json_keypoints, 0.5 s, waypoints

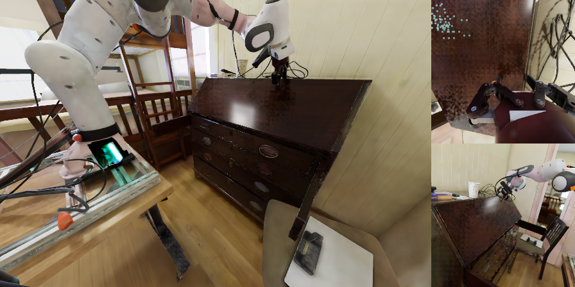R 786 -395 236, 58 -5 -81, 81 -4 58, 74. Camera -36 -645 290, 64 59 -49, 67 -74 -2
{"arm": {"points": [716.5, -389.8, 333.5, 747.9, -393.5, 208.5, 824.6, -397.2, 263.5]}}

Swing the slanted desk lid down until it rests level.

{"arm": {"points": [687.7, -390.0, 318.8, 709.3, -391.4, 191.7, 789.8, -395.4, 240.3]}}
